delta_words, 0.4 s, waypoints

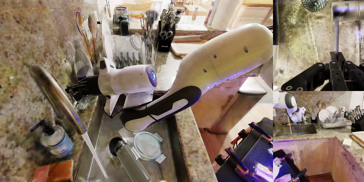R -260 364 389, -92 35 18, -21 -4 -98, 9. Camera 669, 1 68 73, 100 -2 0

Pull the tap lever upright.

R right 2 up 2 near 2 tipaway 0 close 9
